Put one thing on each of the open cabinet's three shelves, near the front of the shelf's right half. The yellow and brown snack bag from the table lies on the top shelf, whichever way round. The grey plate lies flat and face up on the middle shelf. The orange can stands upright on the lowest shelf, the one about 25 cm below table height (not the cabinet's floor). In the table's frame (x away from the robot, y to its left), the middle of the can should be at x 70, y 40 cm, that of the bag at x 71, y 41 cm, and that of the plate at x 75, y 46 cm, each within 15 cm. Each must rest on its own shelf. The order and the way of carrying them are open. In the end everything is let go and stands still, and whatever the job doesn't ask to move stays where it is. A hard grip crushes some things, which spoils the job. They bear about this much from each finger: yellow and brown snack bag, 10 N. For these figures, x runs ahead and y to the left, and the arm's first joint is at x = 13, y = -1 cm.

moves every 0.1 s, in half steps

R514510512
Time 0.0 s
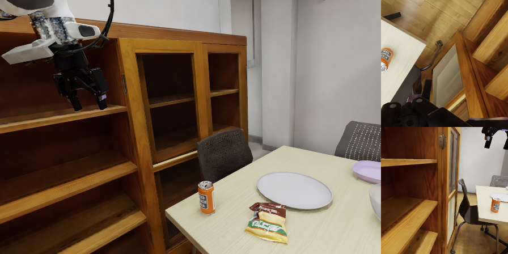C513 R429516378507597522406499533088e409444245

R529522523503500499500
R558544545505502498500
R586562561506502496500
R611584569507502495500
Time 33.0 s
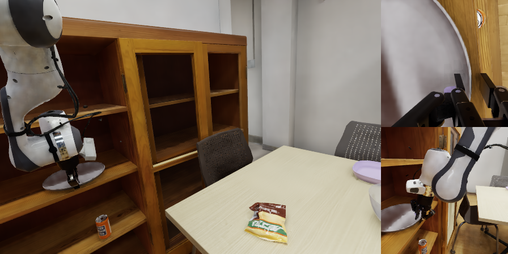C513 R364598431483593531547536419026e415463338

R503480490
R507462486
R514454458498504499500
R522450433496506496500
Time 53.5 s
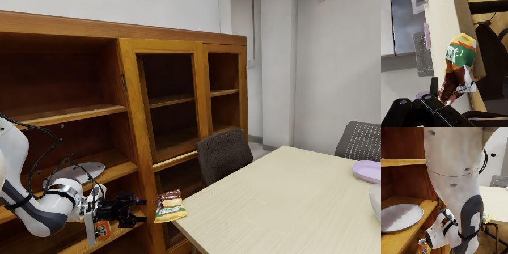C513 R449613400599515503485599507075e368498339

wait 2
R515500501
R531500500
R549500500
R563504500
R563510500
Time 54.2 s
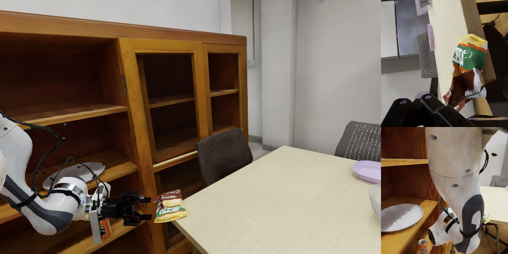C513 R454611400599513502487599508075e369499340

R558512500497496505500
R548512502497494505500
R539512502497494505500
R535510502499494506500
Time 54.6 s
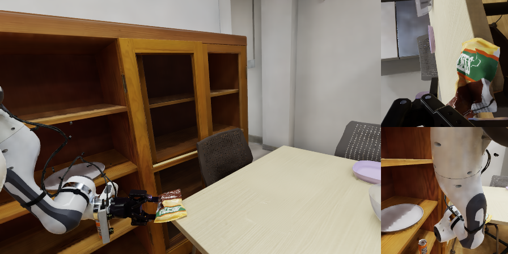C513 R461611400599513501487599508075e371500342

R532510503499494506500
R526510502499494506500
R518512500499494506500
R512512499499494506500
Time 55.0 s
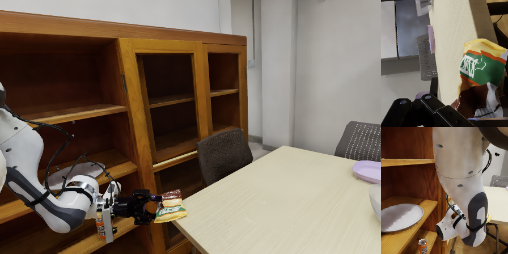C513 R463611400599513502487599507075e371500342

R509512500500494504500
R509512500502496505460
R508510497502496505460
R505506498503498504461
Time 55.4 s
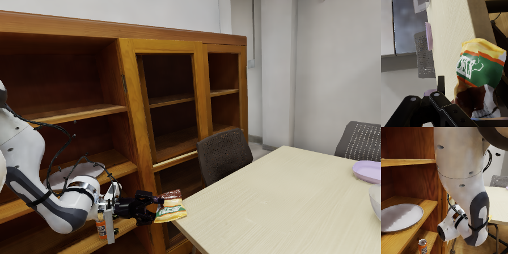C513 R464613400599514504485599506057e372500343

R502502496503500504472
R496500498501502503482
R494498499501502503492
R496494498
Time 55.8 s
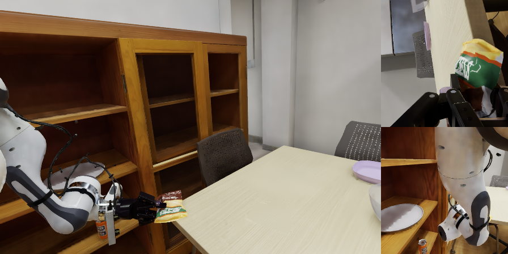C513 R465613400599515504485599507034e372500343

R496496498
R496496498
R497498496
R498498495
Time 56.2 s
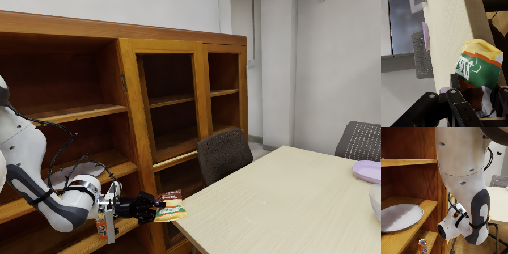C513 R464613401599516504483598507034e373499343

R500498496
hold
hold
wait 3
R500484500
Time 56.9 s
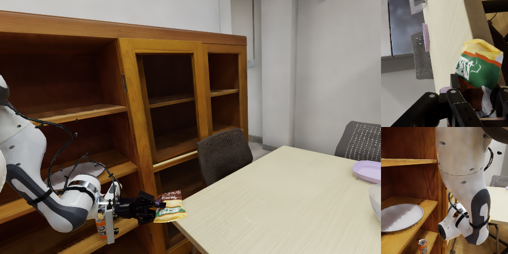C513 R464613400599516504483598507034e373498343

R500472500
R499458502
R499448502
R499444502
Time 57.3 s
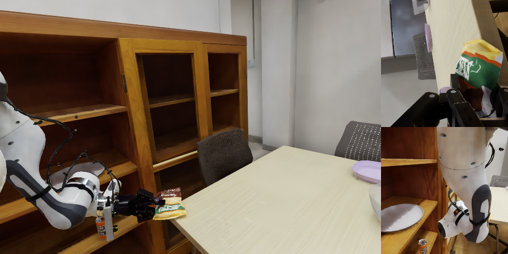C513 R464610400599516503484598508034e373496343

R502442501
R502456501
R500468500
R499478502
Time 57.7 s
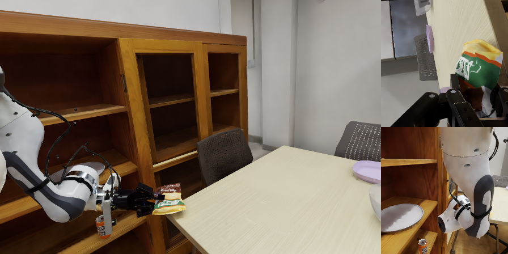C513 R464604400598517502483598509034e375490341

R499484502497496496500
R500486504497496496500
R500486504497496496500
R499488506
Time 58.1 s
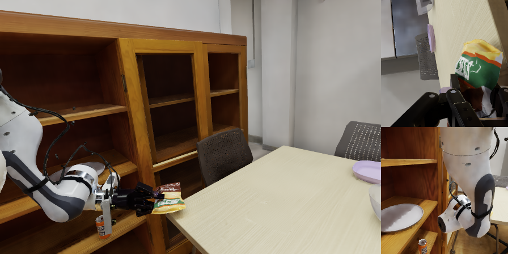C513 R464603400599516503484598508034e374490341

R500494504
hold
R502504501
R502506501
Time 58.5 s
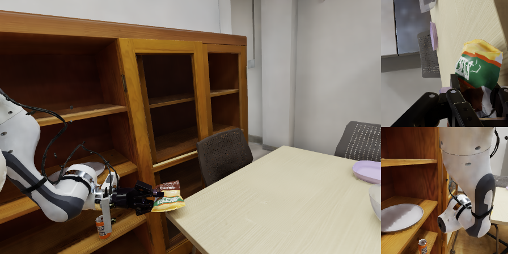C513 R464602400599515504485599507034e373490340

R502506501
R501506503
R501508503
R501508503
R502506501
R502506501
R502504501
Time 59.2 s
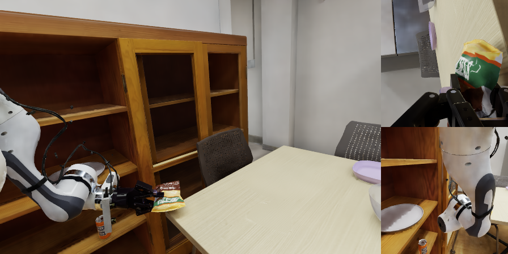C513 R464602400599516504484598507034e373490340

R502504501
hold
R492486507500498500500
R480470513499494502500
R462438523500488504500
R441408533498484508500
R424380536498478513500
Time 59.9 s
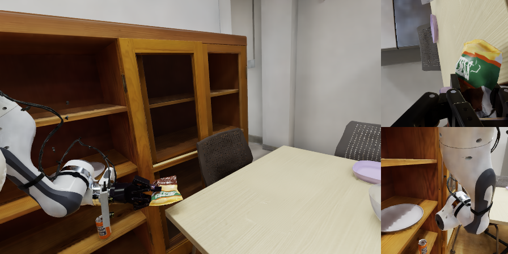C513 R460596405598516509483598506034e372486337

R415364531496476516500
R413356526496476518500
R414356520494476517500
R417356519494476517500
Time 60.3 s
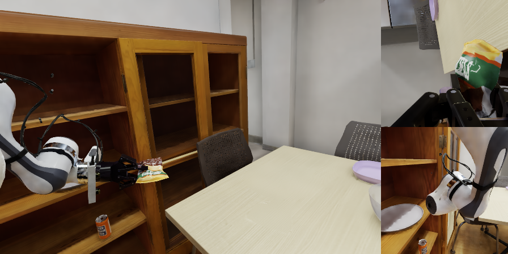C513 R449580412596521519478597503034e374471328

R418356517495476515500
R417356514496476513500
R416354512496476513500
R411356505496474513500
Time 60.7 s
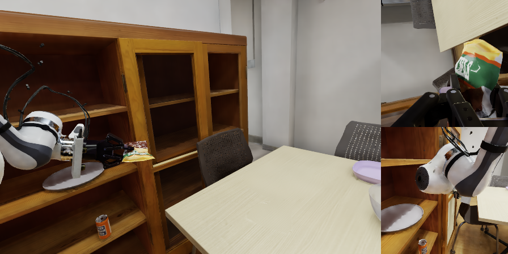C513 R435559419590530532470595497034e384454315

R406358500495474511500
R402362491495472511500
R396366484496472509500
R392372475496472509500
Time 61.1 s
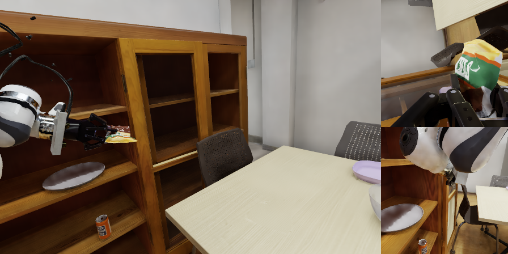C513 R420542422583536542465593490034e396444305

R386378468496470509500
R382384459496470507500
R380388454497470505500
R381392447496470504500
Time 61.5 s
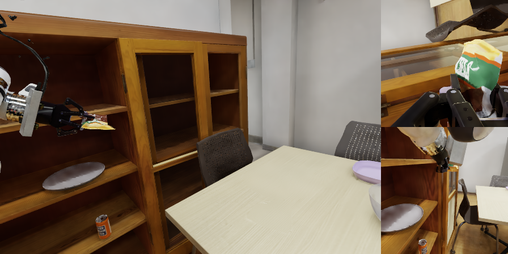C513 R402527419575541553463591482034e407439296

R382394446496470503500
R383396444496470503500
R383398444496472504500
R383402457496468503500
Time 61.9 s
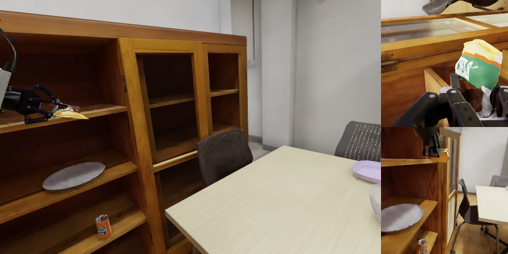C513 R385515414565543562464590475034e415437291

R383404471498464504500
R403422507499458502500
R418440539502450501500
R444462577504444500500
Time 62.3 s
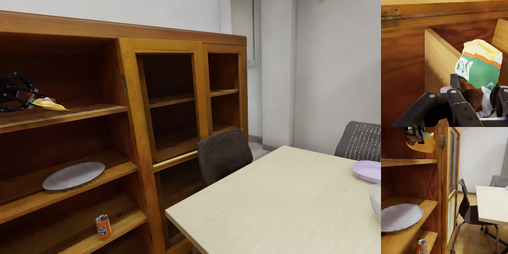C513 R369505414550546573468589467034e420437288

R463478600508444497500
R483492610508444497500
R489502611507446495500
R489512598507454495500
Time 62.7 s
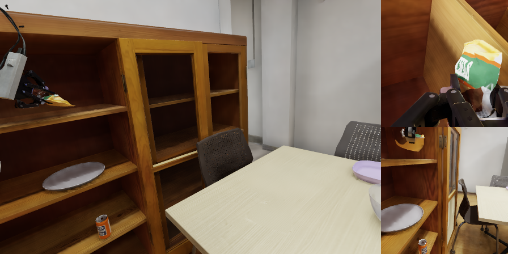C513 R365503431524543587479590461034e421437290

R484516586507462495500
R479516568507474495500
R476516557506482496500
R475520546507490499500
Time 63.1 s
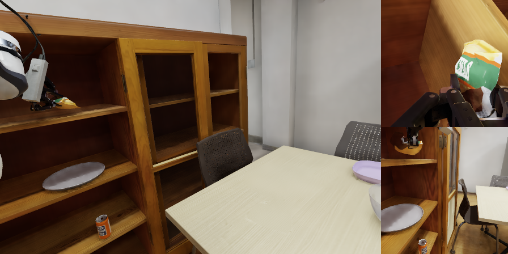C513 R365507439513542590487590459034e418438293

R479522538506494501500
R483524534506496501500
R486524533505498503500
R487514527505498503500
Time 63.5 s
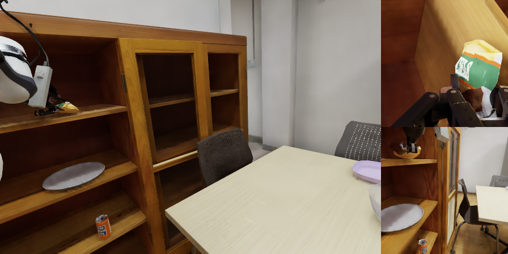C513 R365512442512542590489591459034e413439296

R487504522505500503500
R487496516505500503500
R487492513504498504500
R487492512504498504500
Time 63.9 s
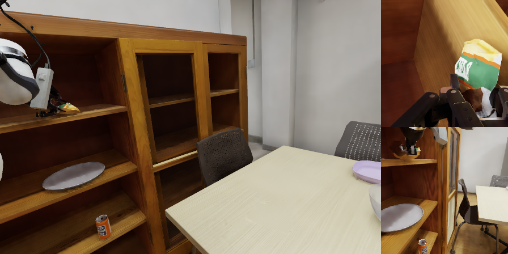C513 R364513443512541590489591460034e411439297

R488492510504498504500
R491494509
R494496508
R496498504
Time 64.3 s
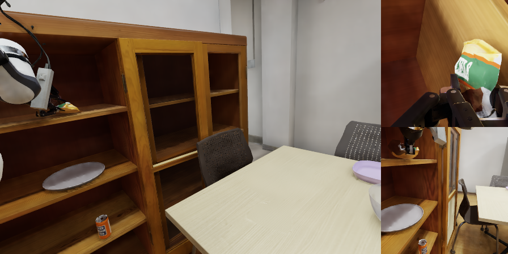C513 R363512445511540591488591461034e410439298

hold
hold
hold
hold
hold
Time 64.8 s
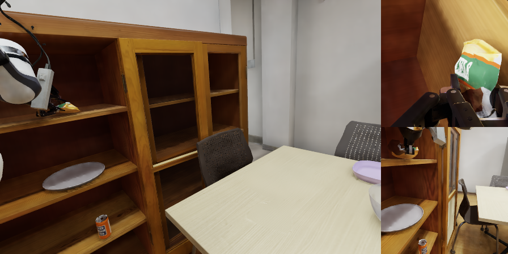C513 R363512445511540591488591461034e410439298

R501498498500500500519
R501498498500500500519
R501498498500500500516
R499500497500500500506
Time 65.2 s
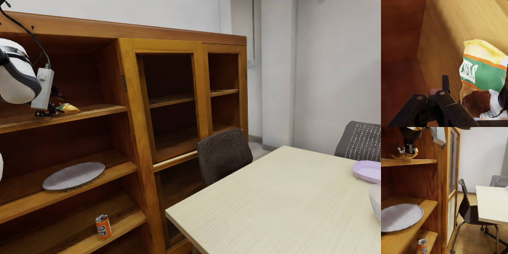C513 R363512445511540591488591462053e410439298

hold
hold
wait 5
R502500483
R500500469
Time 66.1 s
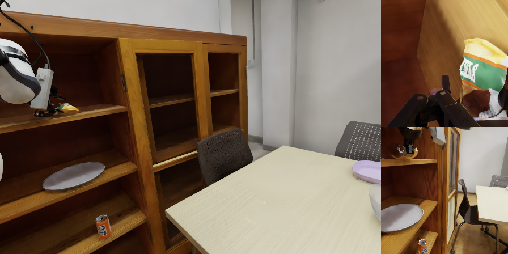C513 R362512445510540591488591461052e410439298

R498502450
R502502438
R506498429
R508496426
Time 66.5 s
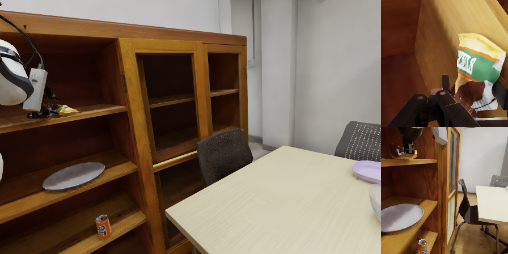C513 R360512440509540591488591461052e413438296

R508490417
R506486407
R507484410
R509484415
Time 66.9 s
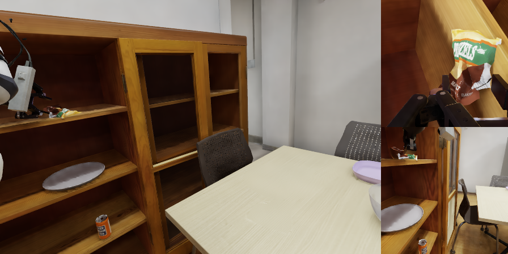C513 R359510430509539592487592462052e420437290

R513492437497504496500
R517500457496504496500
R518508473496504496500
R516510481494504495500
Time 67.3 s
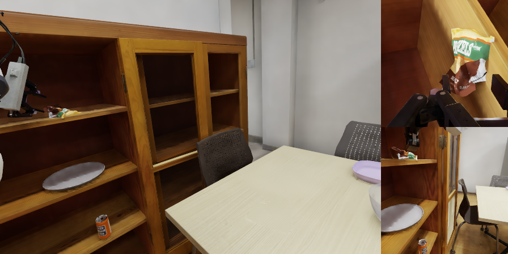C513 R359508424508538592486592463052e426437286

R513512484495504493500
R513510487496506494500
R509508487496504496500
R505506489
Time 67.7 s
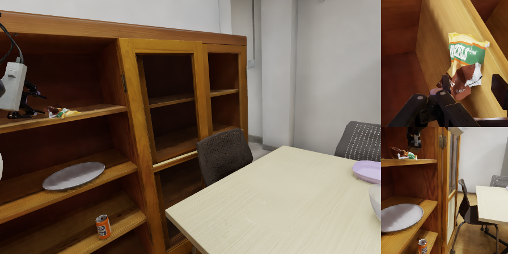C513 R360509423511539591488592462052e426437286

R504502496
R504500500
R504500502
hold
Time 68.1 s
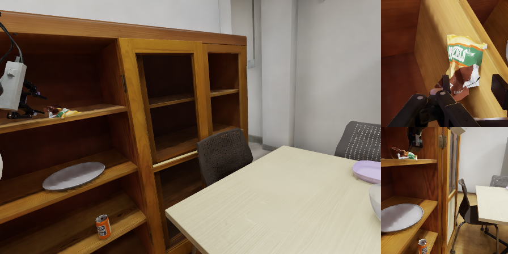C513 R361509422511540591488591461052e427437286

hold
hold
hold
hold
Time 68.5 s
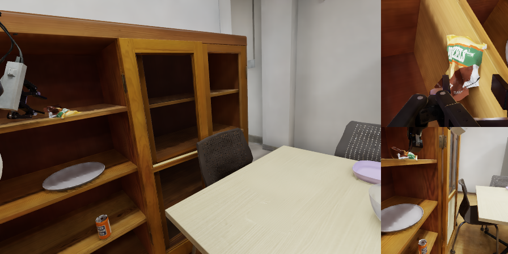C513 R361509422511540591488591461052e428437286

hold
hold
hold
hold
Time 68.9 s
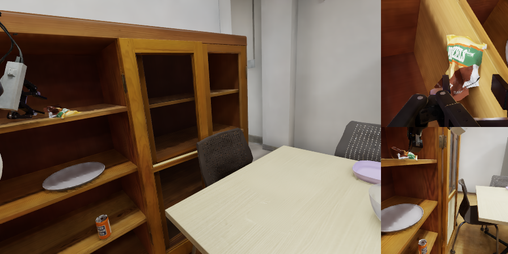C513 R361509422511540591488591461052e428437286

hold
hold
hold
hold
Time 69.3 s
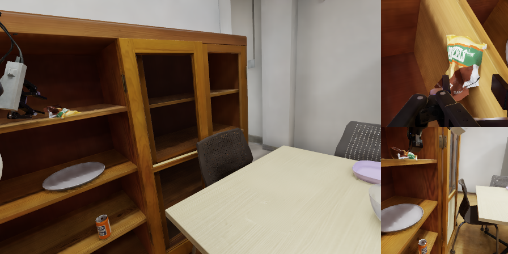C513 R361509422511540591488591461052e428437286

done
